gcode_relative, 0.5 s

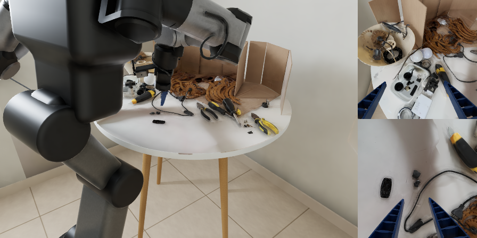R 300 10 71, 4 21 -98, 74 65 17, 44. L 332 312 193, 77 -23 -59, -26 -97 3, 101. Camera -418 -636 525, 69 54 -49, 62 -79 0

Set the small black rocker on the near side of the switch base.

T1 G91 G1 X-1.8 Y10.9 Z-8.6 A-3.7 B0.4 C6.8 S43.6
